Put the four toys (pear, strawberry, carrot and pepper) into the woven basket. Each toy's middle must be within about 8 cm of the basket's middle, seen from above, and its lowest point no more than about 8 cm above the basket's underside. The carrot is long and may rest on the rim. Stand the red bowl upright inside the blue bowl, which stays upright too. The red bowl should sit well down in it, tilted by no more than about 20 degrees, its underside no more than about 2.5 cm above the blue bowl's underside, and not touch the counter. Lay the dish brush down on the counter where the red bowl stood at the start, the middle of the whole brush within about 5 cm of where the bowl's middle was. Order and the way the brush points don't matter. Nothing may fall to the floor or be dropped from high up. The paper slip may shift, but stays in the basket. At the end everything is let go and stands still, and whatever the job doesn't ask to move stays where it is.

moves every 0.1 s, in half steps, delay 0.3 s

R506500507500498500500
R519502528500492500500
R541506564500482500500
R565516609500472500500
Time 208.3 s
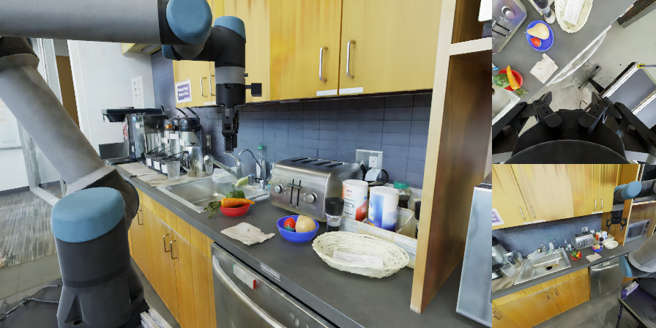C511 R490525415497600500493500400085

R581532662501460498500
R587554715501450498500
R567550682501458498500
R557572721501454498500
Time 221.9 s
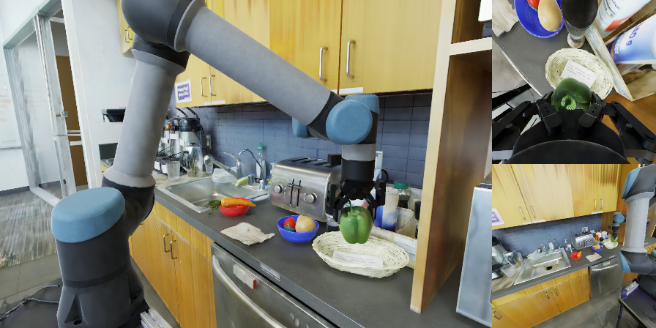C511 R568571403499600500600501506076

R542534513
R541534515
R541534515
R539534514
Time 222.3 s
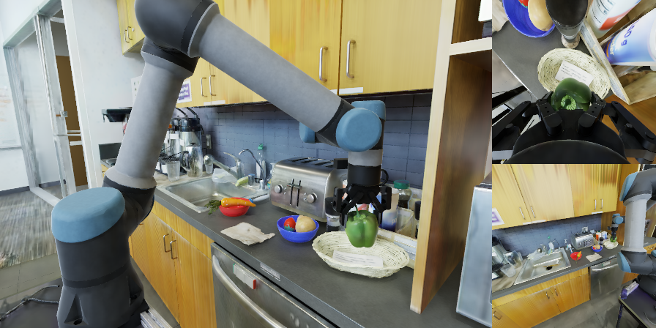C511 R572574405499600500600501506076

R539536514
R538538514
R538538514
R534542512
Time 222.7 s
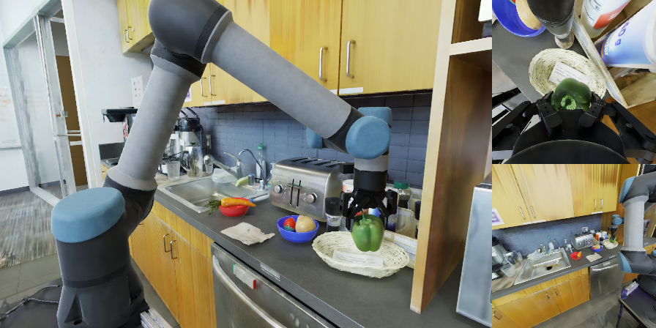C511 R577578406499600500600501506076

R528544510
R520544509
R514544507
R509538505
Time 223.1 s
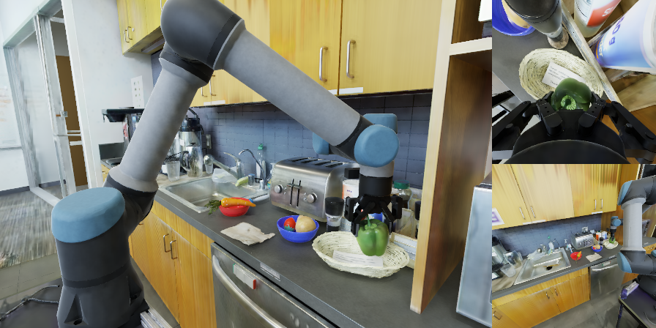C511 R581582407499600500600501506076

R507534505
R504526506498500499514
R502520505500500500509
R501516504500500500509
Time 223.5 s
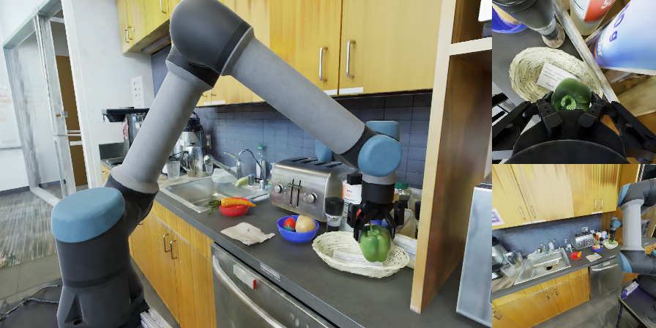C511 R583586407500600500600500506076

R499512504500500500509
R499510504500500500509
R499510504
R499508504
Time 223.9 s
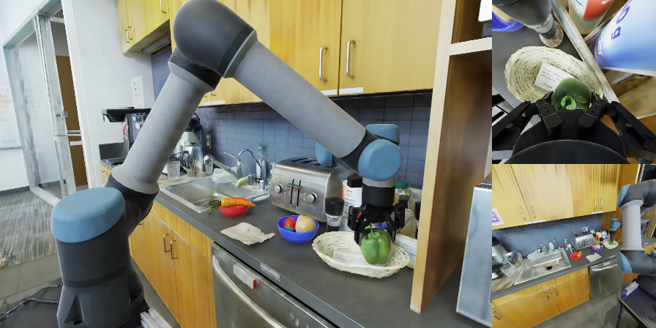C511 R583588407500600500600500506081

R499506504
R499504502
hold
hold
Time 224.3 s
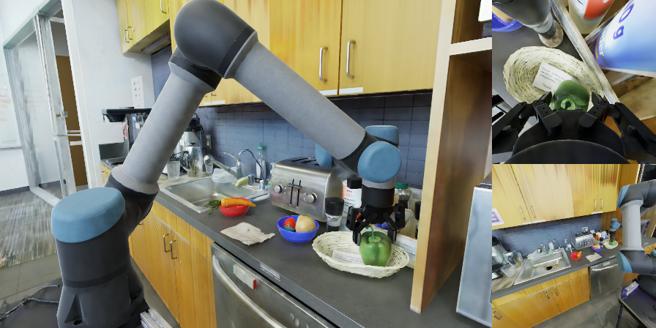C511 R583589407500600500600500506085

hold
R500486500
R500476500
R500466500
R503454499
R503448499
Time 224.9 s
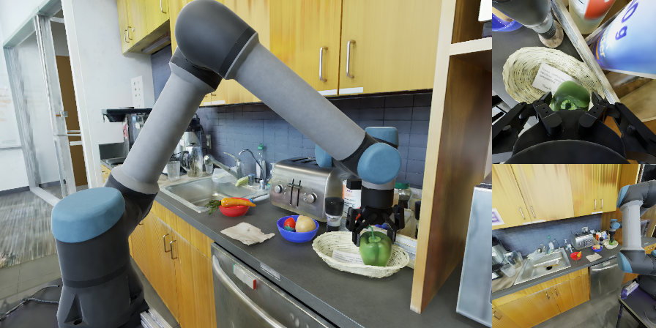C511 R583589408500600500600500506085

R504444499
R504442499
R504442499
R503442499
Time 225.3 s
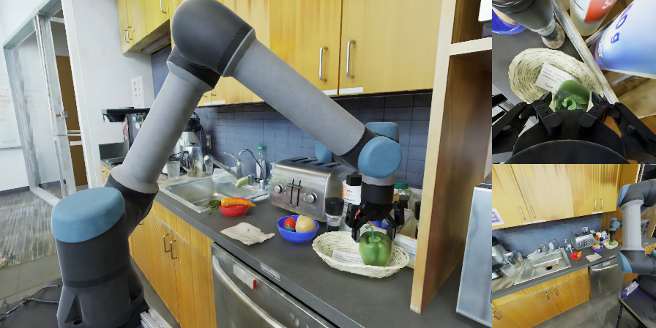C511 R582586408499600500600501506085

R501442498
R499442497
R499442497
R497442497
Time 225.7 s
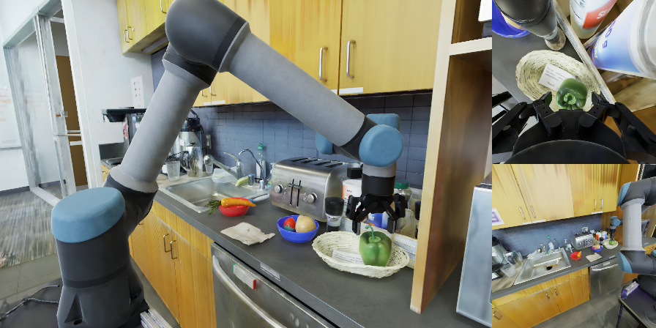C511 R582581408499600500600501506085

R495442496
R493442495
R491442495
R489444494
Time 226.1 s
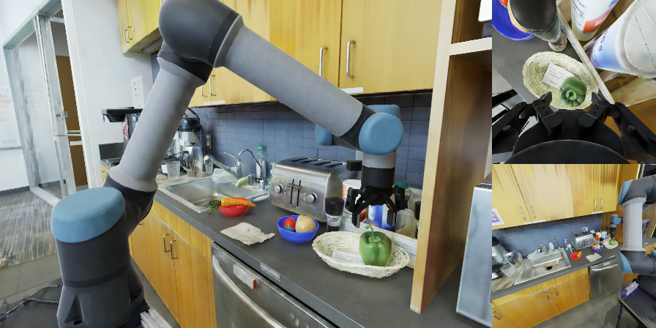C511 R582576408499600500600501506085

R488444493
R486444491
R484446490
R483446489
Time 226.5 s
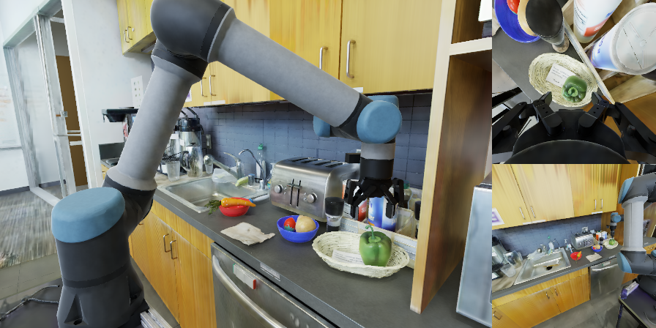C511 R580570408499600500600501506085

R480448491
R480448491
R480450491
R484460492
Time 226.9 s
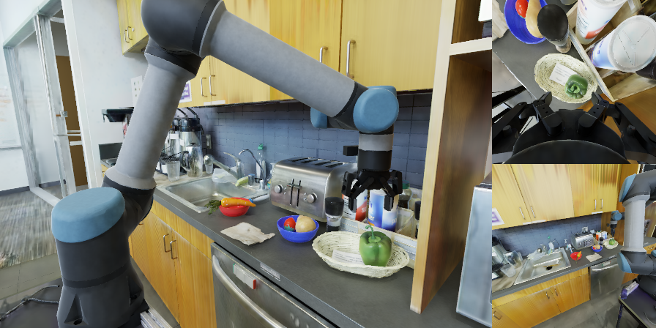C511 R579565407499600500600501506085

R488470491
R494478493
R496484494
R498488495
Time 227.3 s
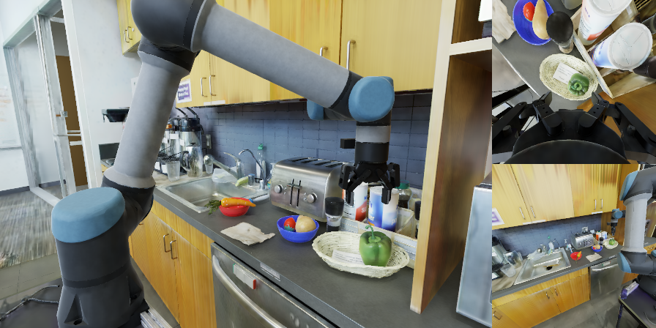C511 R576560407499600500600500506085

R499490496
R499492496
R499494496
R501496498
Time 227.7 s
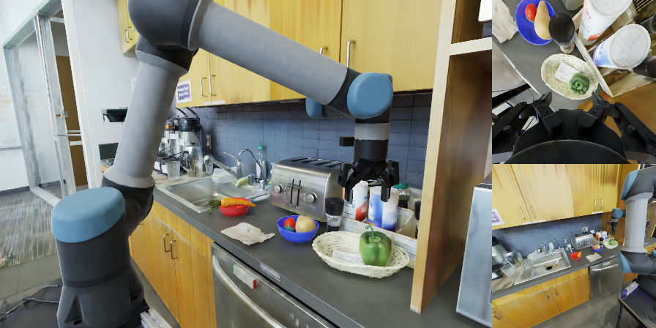C511 R576559406500600500600500506085

hold
hold
hold
hold
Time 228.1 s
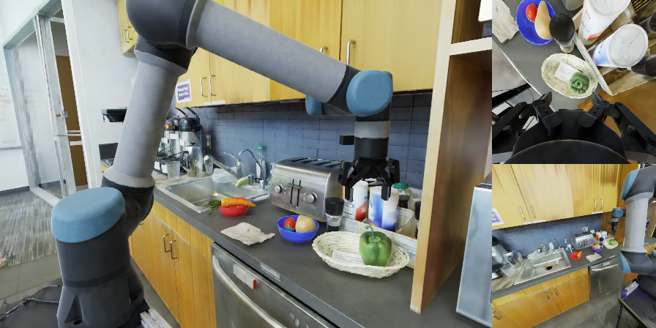C511 R576558406500600500600500506085

R494506515496496499500
R479516556491488490500
R453528611484478479500
R419540668478466468500
R384542713473458456500
R397534675480464463500
R376528682480462456500
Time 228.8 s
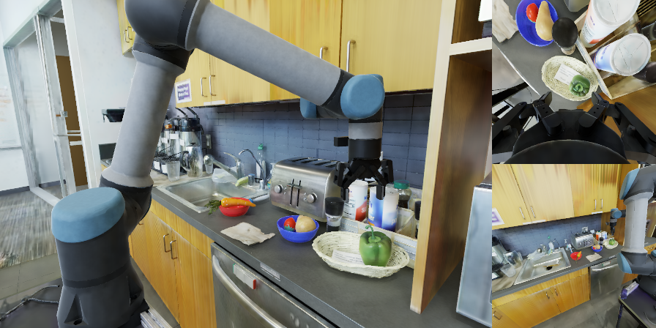C511 R574560411503600497599497510085

R362520673485464454500
R355514662487466455500
R371508632491472461500
R406504589495480473500
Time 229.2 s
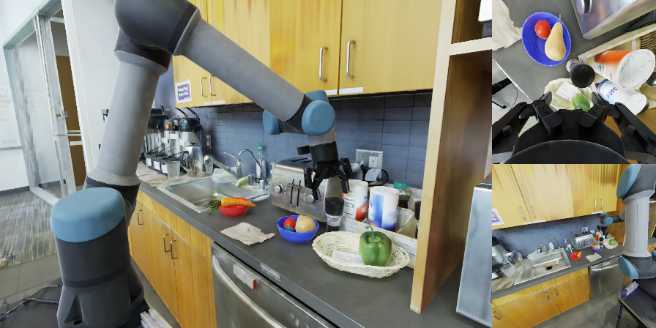C511 R561564434521597489595483527085

R440502553498488482500
R468500529499492491500
R484500515
R491500507
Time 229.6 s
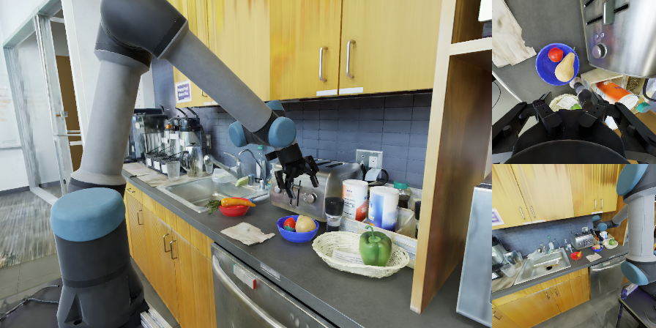C511 R546566450537592488587470539085

R496500505
R497500503
hold
hold
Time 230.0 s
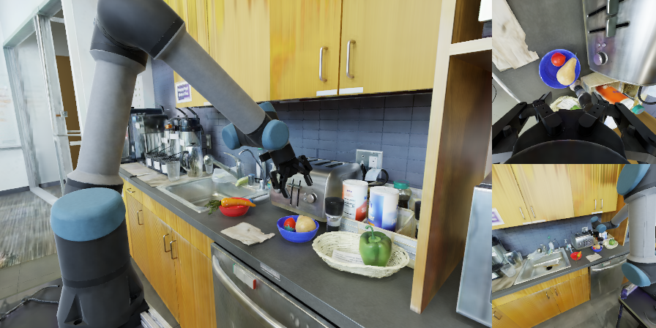C511 R543566452540591489585468541085

hold
hold
hold
R503512499502504501500
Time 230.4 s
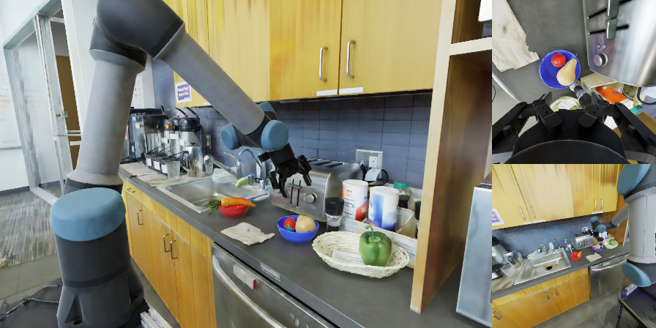C511 R543566453540591489585467542085

R503524499504508499500
R504534499505512498500
R504544499507514498500
R505550498507514498500
R503554497506514500500
R503556497506516500500
R503556497506516500500
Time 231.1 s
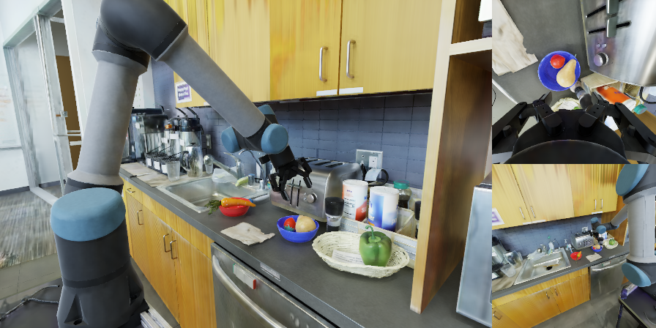C511 R543568453541591489586465538085

R503556497506516500500
R503556497507516498500
R505556498507516498500
R505556498507516498500
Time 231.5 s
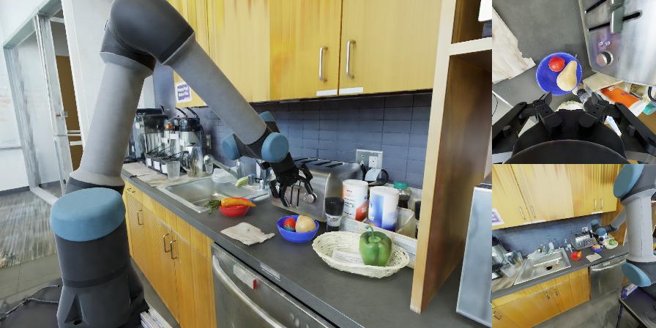C511 R544574453541591490588464532085

R505556498509518499495
R506556496509518499495
R506556496507516498495
R507556494506514500490
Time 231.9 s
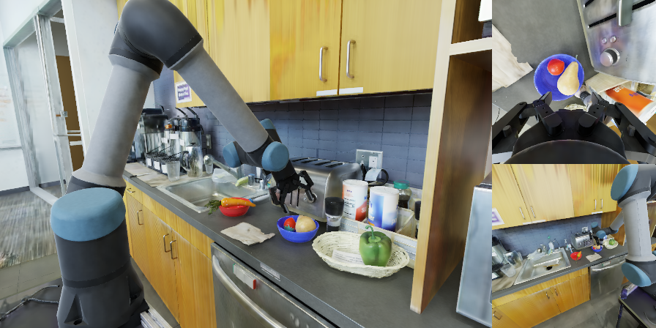C511 R544579453541590490589462525085

R508556495504510501500
R510556495502506501500
R513556494
R515554493500502500504
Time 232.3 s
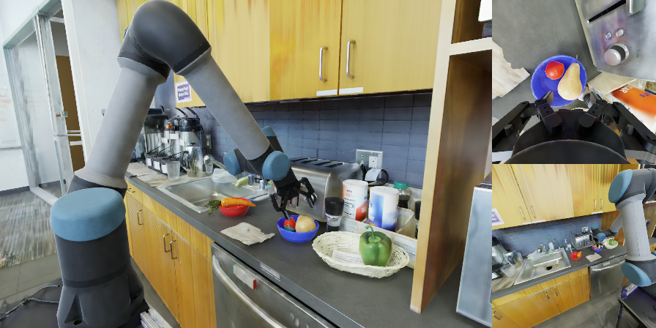C511 R545585453542590490590460518080

R515550493499502502505
R515544493499502502505
R513536494499502502505
R512532496
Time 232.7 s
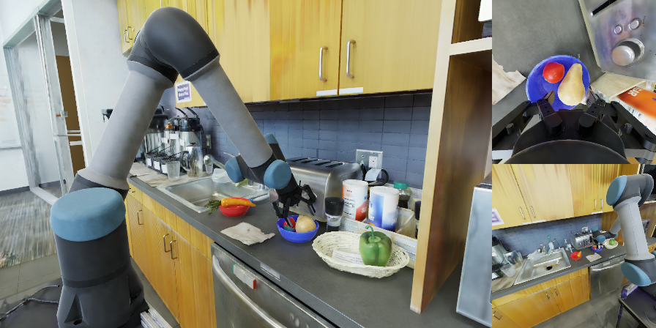C511 R546591452542590490590460516075

R510524497500500500460
R508518496500500500460
R505512498500500500460
R503510497
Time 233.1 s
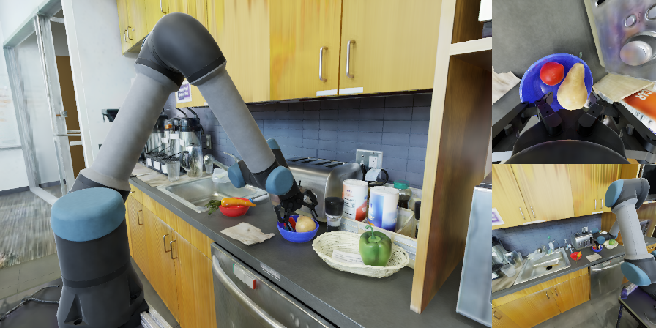C511 R548595452541591490591461516080

R503508499499500502460
R499504497499500502460
R499506497499500502460
R499504497499500502460
